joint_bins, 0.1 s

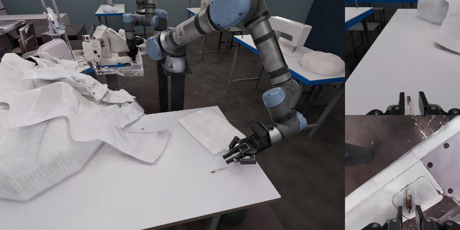R joints -28 -106 -153 -11 90 -82, 257 -113 60, 0 -1 -100, 60 80 -1, 21. L joints 37 -150 -82 -88 40 146, -62 946 28, 90 8 -42, 9 -100 0, 22. Camera 251 1348 616, -17 -77 -62, -98 21 0

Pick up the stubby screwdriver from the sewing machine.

128 127 128 129 128 128 64 128 128 128 128 128 128 63
